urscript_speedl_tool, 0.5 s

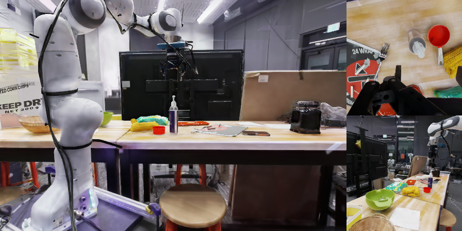R 1 -59 988, 0 100 1, -97 0 22, 78. Camera 237, 0 13 99, 100 1 0

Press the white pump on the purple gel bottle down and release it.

speedl(in_tool([0.000, 0.000, 0.000, 0.00, 0.00, 0.00]), a=5)
rq_move(0)
